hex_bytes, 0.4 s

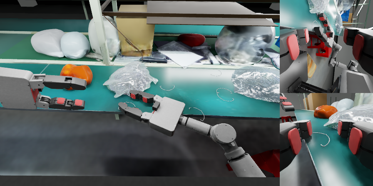R -67 545 473, -86 9 50, 51 2 86, 86. L -257 435 401, 93 31 17, 32 -95 -1, 106. Base. Head 0 46. Camera 574, 0 72 69, 100 0 0

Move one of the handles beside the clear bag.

7FF7D580281580380A001800800800800800800000800800800800800
